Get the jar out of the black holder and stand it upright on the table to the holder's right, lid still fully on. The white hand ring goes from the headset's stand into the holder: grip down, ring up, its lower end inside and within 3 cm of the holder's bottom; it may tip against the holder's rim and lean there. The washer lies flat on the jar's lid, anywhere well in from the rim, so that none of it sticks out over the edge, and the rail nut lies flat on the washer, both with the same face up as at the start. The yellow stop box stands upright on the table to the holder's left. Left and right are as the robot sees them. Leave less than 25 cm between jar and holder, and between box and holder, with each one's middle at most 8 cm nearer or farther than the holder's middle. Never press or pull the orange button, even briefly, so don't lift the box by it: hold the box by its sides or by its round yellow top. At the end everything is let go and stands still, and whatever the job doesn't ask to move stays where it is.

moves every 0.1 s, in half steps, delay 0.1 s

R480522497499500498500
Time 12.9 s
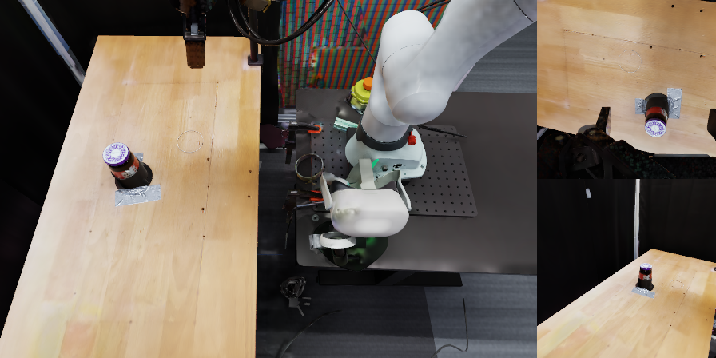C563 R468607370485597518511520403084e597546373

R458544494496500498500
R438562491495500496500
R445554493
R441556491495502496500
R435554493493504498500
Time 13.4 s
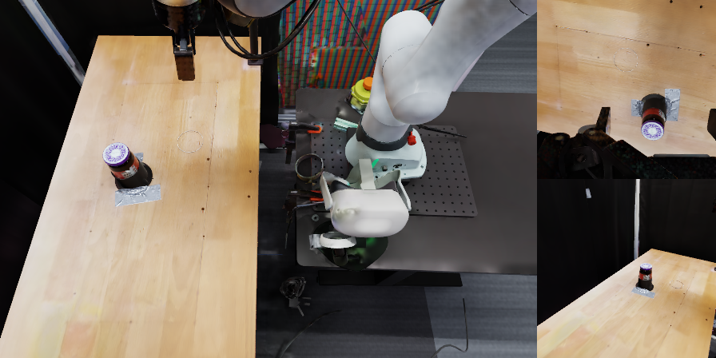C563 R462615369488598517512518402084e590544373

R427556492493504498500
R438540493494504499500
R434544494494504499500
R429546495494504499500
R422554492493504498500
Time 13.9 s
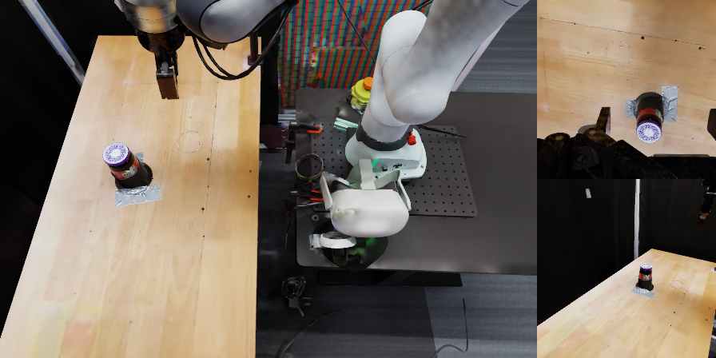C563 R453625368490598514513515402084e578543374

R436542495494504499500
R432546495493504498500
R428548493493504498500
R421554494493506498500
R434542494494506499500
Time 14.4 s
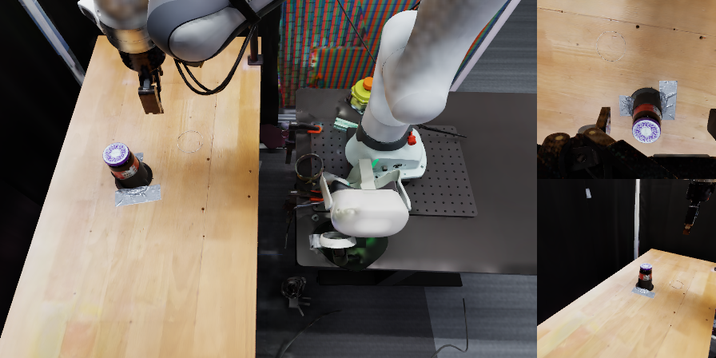C563 R443636367492599511513512401084e565543375

R431548494496504498500
R426550494496504498500
R420556492494504499500
R433544497
R430548497496504498500
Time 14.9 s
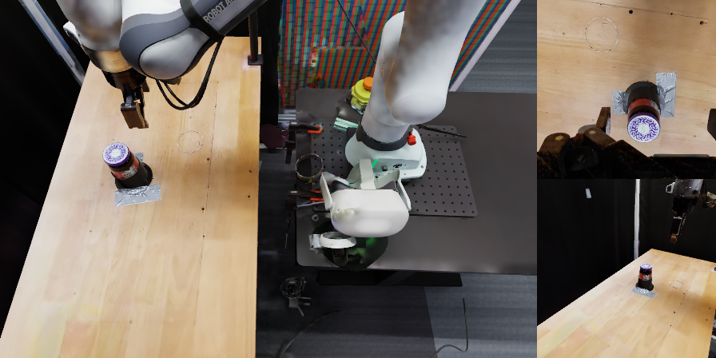C563 R433646365495600508512508401084e551545376

R426552497496504498500
R418558496496504498500
R432546498
R427550499497504500500
R424552498497504500500
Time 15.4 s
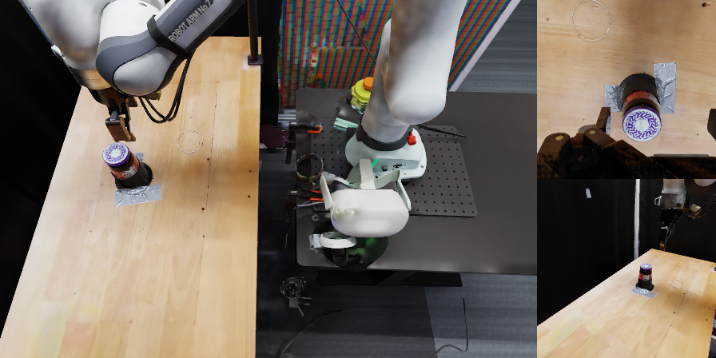C563 R424656363497600504511505401084e537550377

R420554499496502498500
R431546501
R434544501
R440538502498502501500
R445530503
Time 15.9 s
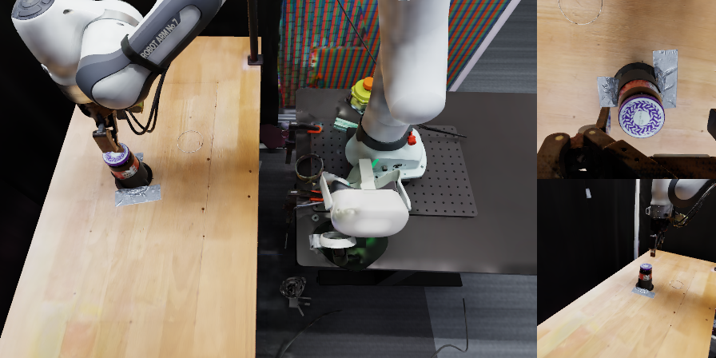C563 R415666362500600501511502401084e526556378

R451526504498502501500
R456522505
R462518506
R466514505
R469512505
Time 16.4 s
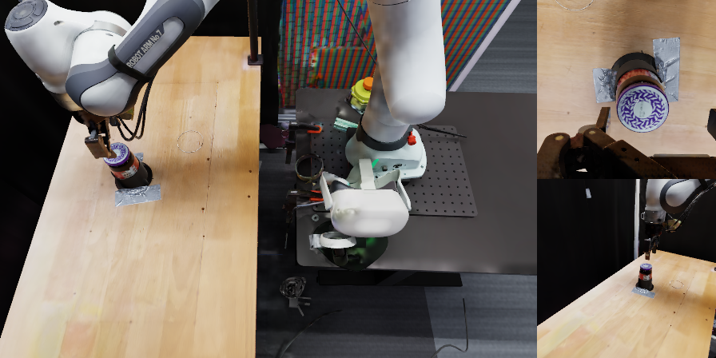C563 R409671361500600500510500400084e519561378

R469512505500500500500
R471512504
R476510505
R482506506
R486500505
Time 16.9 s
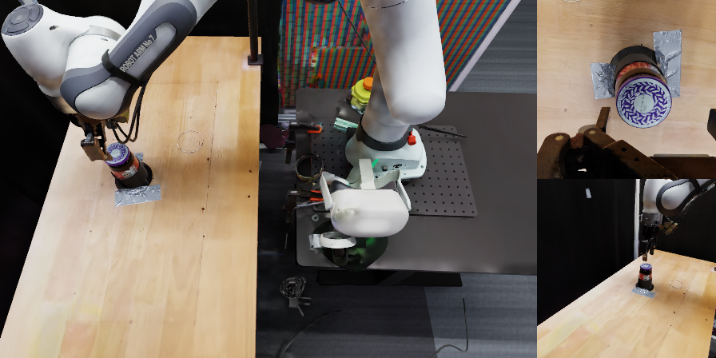C563 R406673361500600499509499400084e517563378

R488498507
R490496507
R492498506
R496500505
R498500504
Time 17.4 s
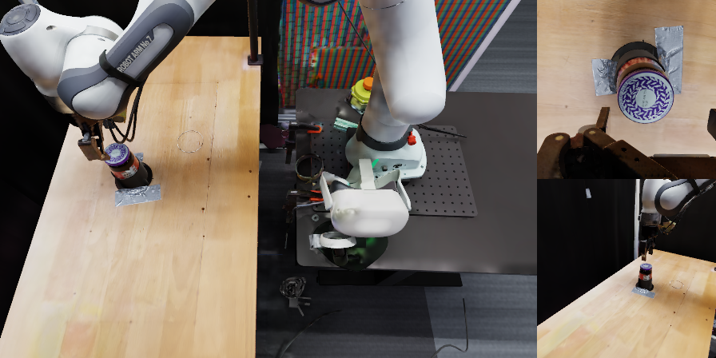C563 R405673361500600499510499400084e516564378

hold
hold
hold
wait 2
R500526503
R495552504
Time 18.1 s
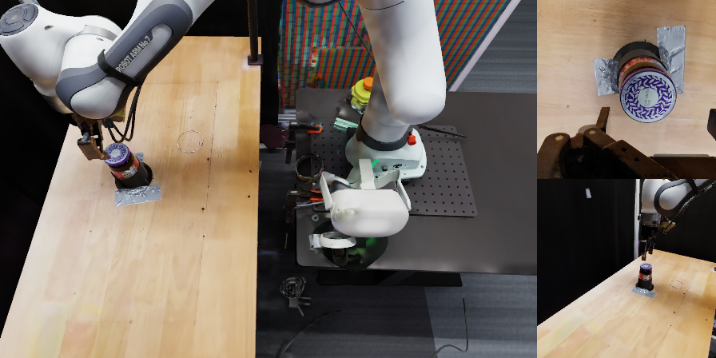C563 R404673362500600500510500400084e515565379

R495574504
R490580503
R490568503
R491556502
R491542502
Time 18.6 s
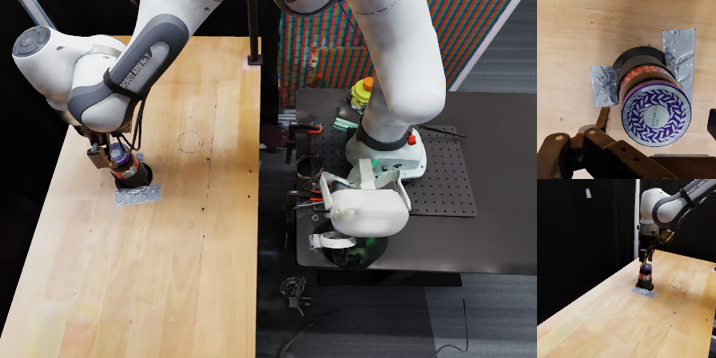C563 R405685362502600500510500401084e511569379

R493534500
R493528500
R493524500
R493518500
R494516502
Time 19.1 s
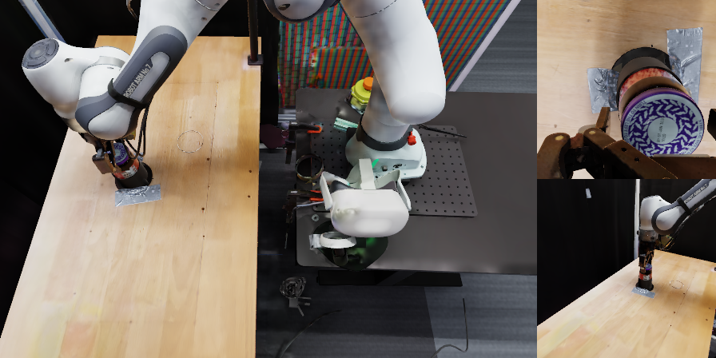C563 R404691362502600499511499401084e509572379

R494518502
R494520502
R494520499
R494514499
R494508499
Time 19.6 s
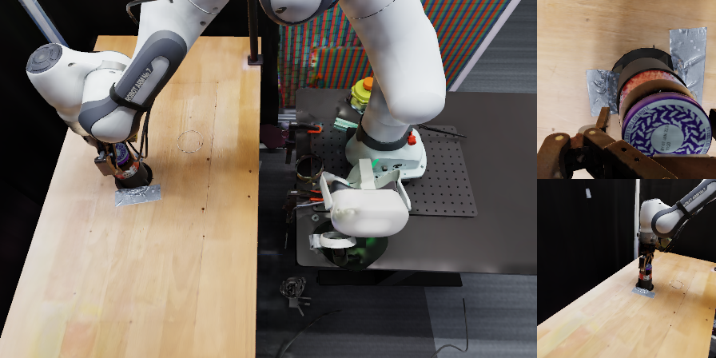C563 R404694362502600499511499401084e508573379

R494504499
R494502499
R497502500
hold
R504504499
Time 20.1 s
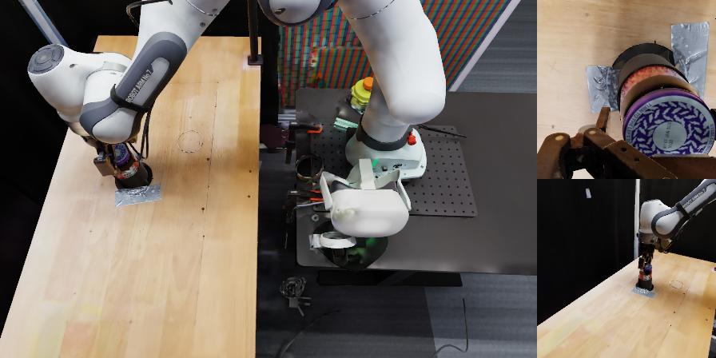C563 R403694363500600499510499401084e508573379

R506502498
R504500499
R503498500
R503496500
R502496503
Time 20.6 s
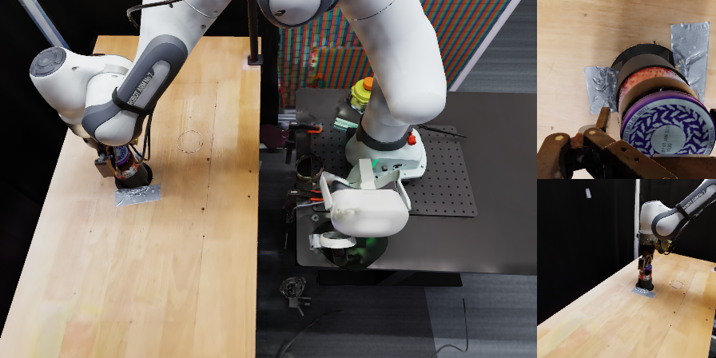C563 R403695362500600500510500400084e507573379

R503496500
R503496500500500500471
R503496500500500500471
R503496500500500500473
R503496500500500500483
R503496500500500500484
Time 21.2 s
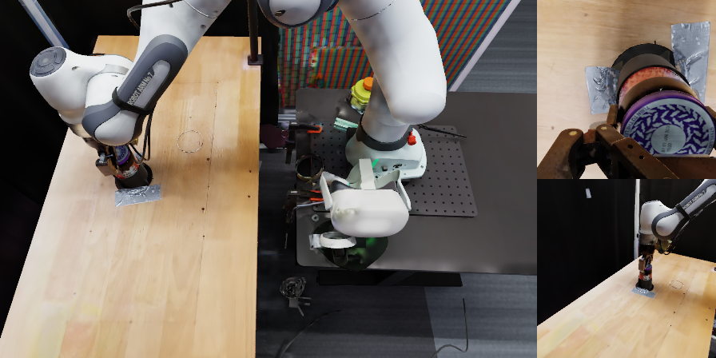C563 R403695362500600500510500400071e508573379

R503496500500500500484
R503498500500500500484
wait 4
R498494501
R493492500501500502490
R490484500
R487478499
R487464499
R487450499
R490434500
R490422500
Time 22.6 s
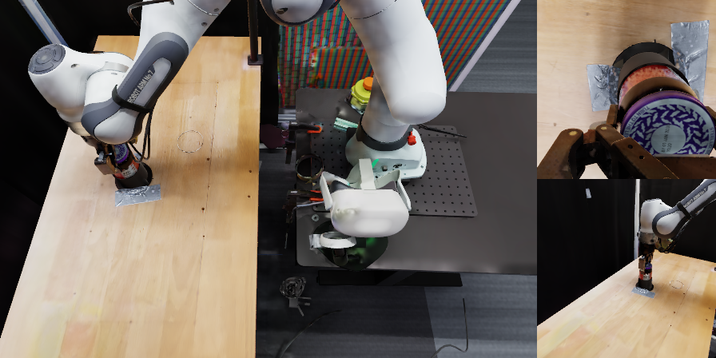C563 R403692362499600500510500400071e509571379

R492410499
R494400499
R498390501
R504384502498502497490
R515404531
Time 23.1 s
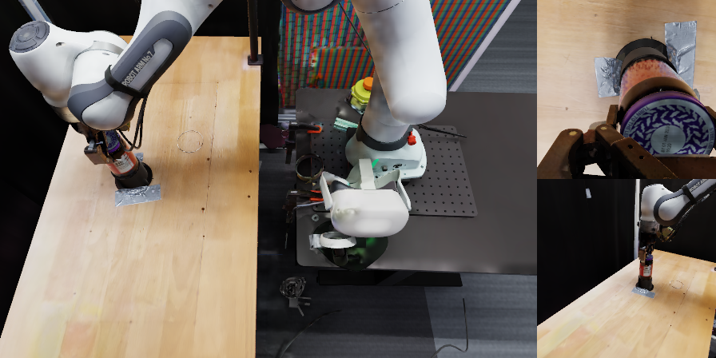C563 R403679363499600502510502401071e514566378

R524428552
R518456549493500498490
R525482558493498498490
R532494564493496498490
R535498571492496499490
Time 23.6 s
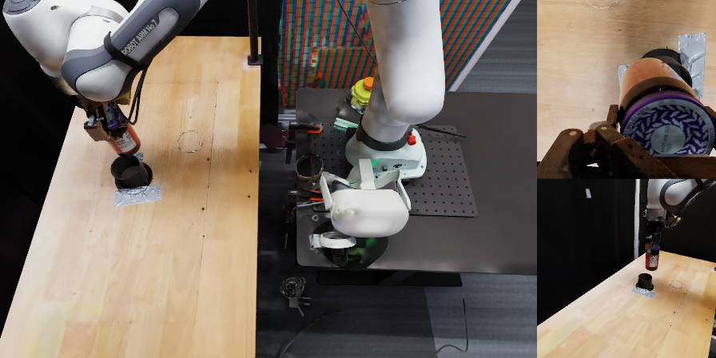C563 R408669372500600503508503400071e520561380

R522492551491496502490
R519492553492496503490
R519492556494496505490
R521496562494494505490
R521510566492494506490
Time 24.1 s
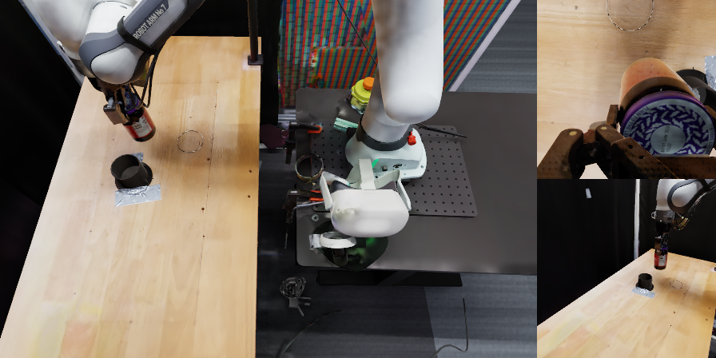C563 R414672386503600503508503400071e523559384

R520522567492496506490
R511520549494496505490
R503538535494496505490
R492548523494496505490
R485550513494496505490
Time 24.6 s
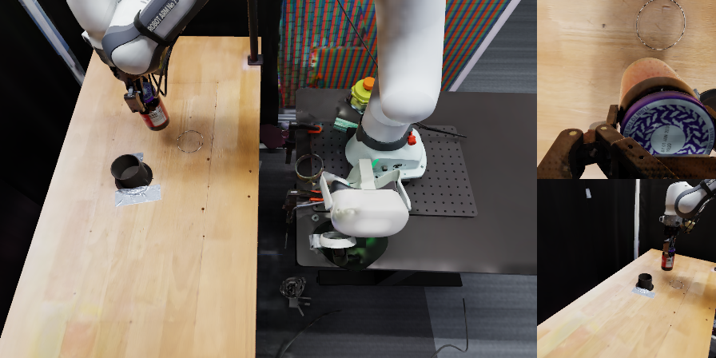C563 R421678398503600503508503400071e524558387

R478554511494496505490
R474552509494494505490
R473546510494494505490
R472540509494496505490
R470526507495496506490
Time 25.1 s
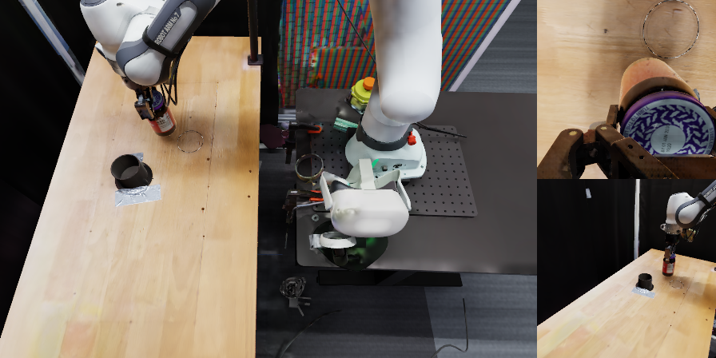C563 R422689400503600502508502400071e521560388

R471520504495496506490
R471516501496496505490
R471516501495496504490
R472516503495496504490
R471518501496496505490
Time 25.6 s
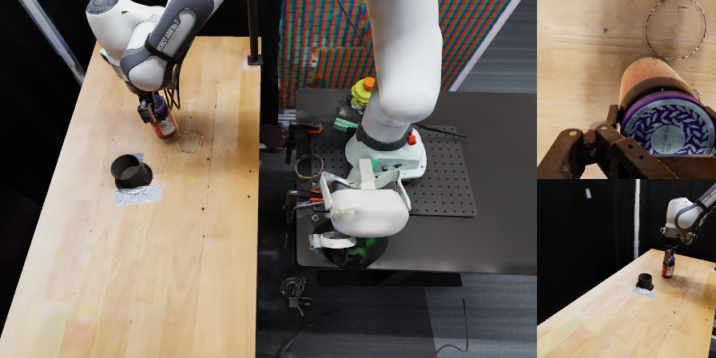C563 R422693400502600502508502400071e519562389

R470518503496496505490
R471512501496496505490
R472506503496496505490
R472502503496496505490
R472498503496496505490
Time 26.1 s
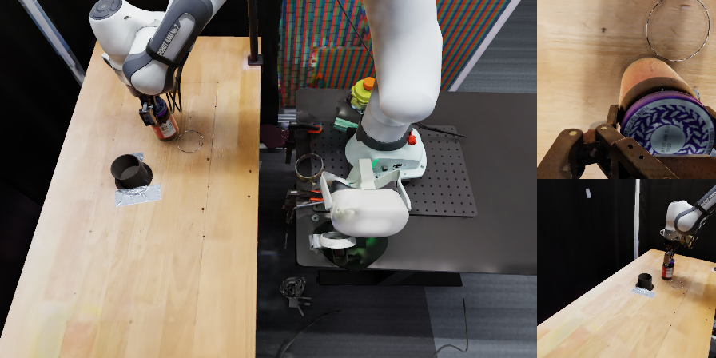C563 R422696400502600501508501400071e518563389

R472498503496496505490
R474498502496496505490
R477500502
R480500500
R483500497
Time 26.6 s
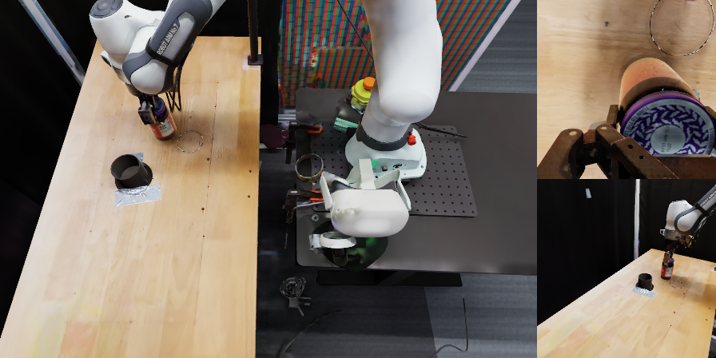C563 R420696401500600501509501400071e518564390

R488500497
R494500495
R498500494
R502500496
R503500498
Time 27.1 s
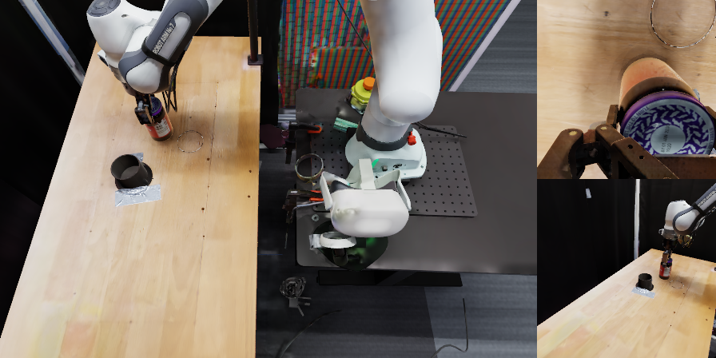C563 R418696401499600500510500400071e517565390

R504498499
R504498502
R504498502
R504498499
R504498499
R504498499
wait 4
R500498500502500499514
R500498500502500499513
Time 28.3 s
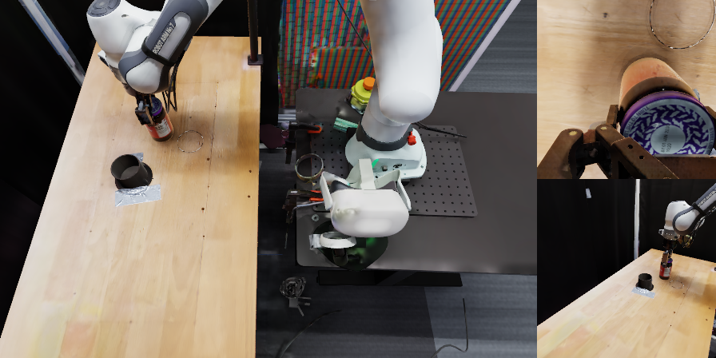C563 R418696401500600500509500400071e517565390

R500498500502500499513
R503500500502500499507
R507508500
R508512497
R506512498
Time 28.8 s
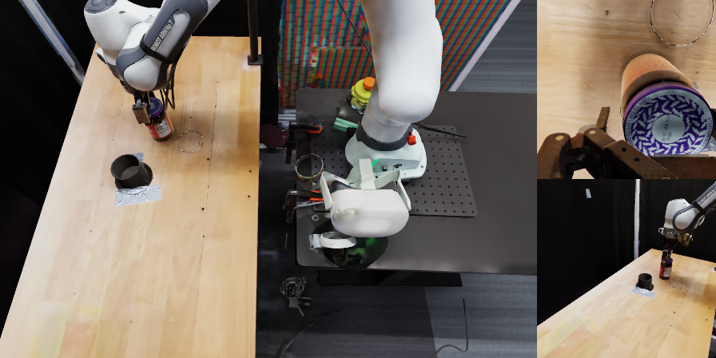C563 R418694401500600500509500400084e517564390

R506512498
R504510499
R502508499
R498506501
R497462502
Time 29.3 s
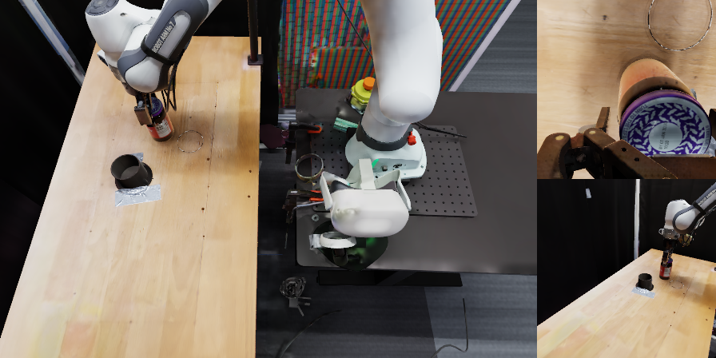C563 R419695400501600500510500400084e518564390

R495416504
R503382498
R512358489502500499500
R534386465505502496500
R554420445508504494500
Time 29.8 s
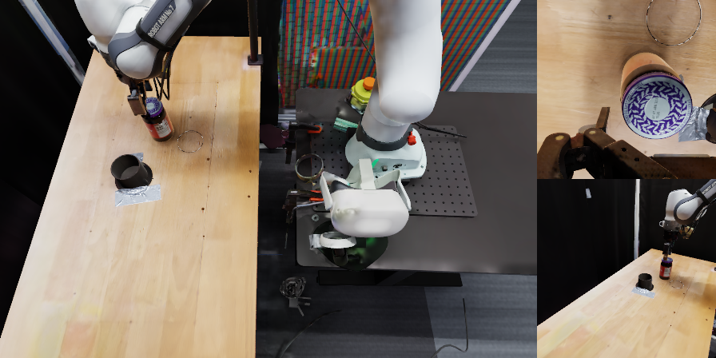C563 R419680400500600501510501400084e523559388

R566456434511504495500
R577480429514504492500
R581488431514504492500
R583486434514504492500
R567484453511504495500
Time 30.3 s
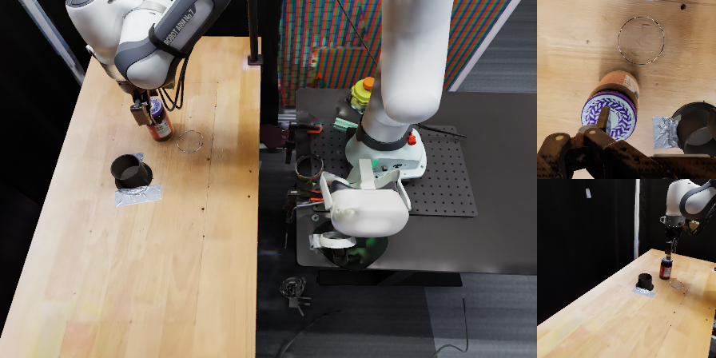C563 R428676387505600508508508401084e530554382

R567482453512504496500
R570482451514504495500
R576482442515504494500
R563482451512502496500
R563480451512504496500
